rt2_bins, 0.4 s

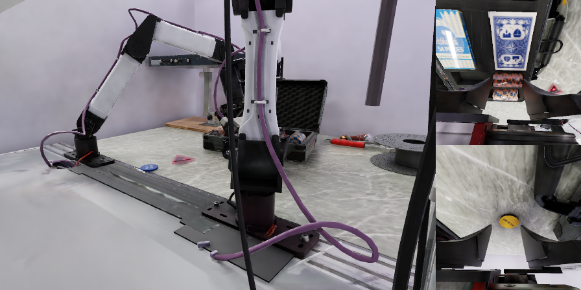R 238 -192 26, -4 6 -100, 100 3 -4, 70. L 366 24 68, 6 -32 -94, -97 -24 2, 76. Camera -373 -551 264, 73 64 -26, 66 -75 -1

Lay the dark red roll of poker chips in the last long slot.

0 128 129 127 128 127 127 50 126 129 146 128 129 130 36
